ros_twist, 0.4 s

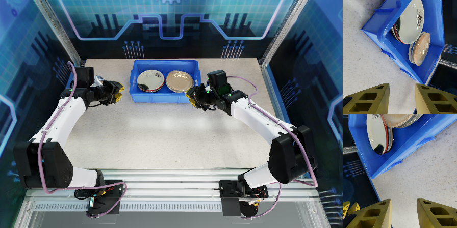R 360 -79 173, 47 60 -65, -40 -51 -76, 27. L 376 223 192, 57 -49 -66, 51 -41 75, 28. Camera -113 0 846, 50 0 -87, 0 -100 0

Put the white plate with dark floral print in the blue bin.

right_twist: {linear: {x: 0.000, y: 0.000, z: 0.000}, angular: {x: 0.00, y: 0.00, z: 0.00}}
right_gripper: {position: 0.028}
left_twist: {linear: {x: 0.000, y: 0.000, z: 0.000}, angular: {x: 0.00, y: 0.00, z: 0.00}}
left_gripper: {position: 0.028}
